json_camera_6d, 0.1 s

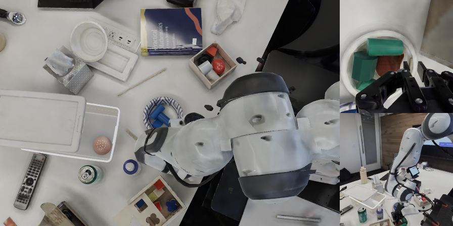R -5 181 1196, -22 46 86, -63 61 -49, 21. Camera 1264, 0 -20 -98
{"arm": {"position": [-0.005, 0.181, 1.196], "rotation": [0.748, 0.645, -0.153, -0.626, 0.610, -0.486], "gripper": 0.021}}

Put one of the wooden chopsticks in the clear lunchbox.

{"arm": {"position": [-0.012, 0.186, 1.215], "rotation": [0.750, 0.644, -0.151, -0.622, 0.610, -0.491], "gripper": 0.022}}
